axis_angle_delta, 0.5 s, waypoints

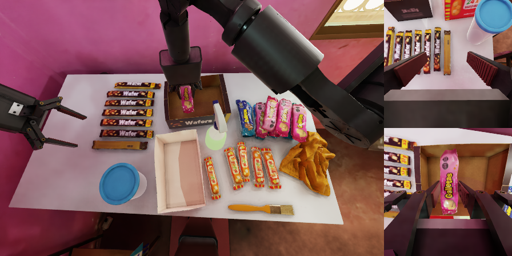R 501 45 108, 21 3 -98, 13 -99 -1, 38. L 333 360 155, 0 -47 -88, -100 0 0, 83. Camera 168 -13 582, 39 6 -92, 3 -100 -5

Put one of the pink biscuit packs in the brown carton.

right position: -0.5 -0.2 -7.8; rotation: -0.55 0.80 -0.25 0.7; gripper: 3.3
left rotation: -0.91 -0.35 0.22 0.1; gripper: 8.6
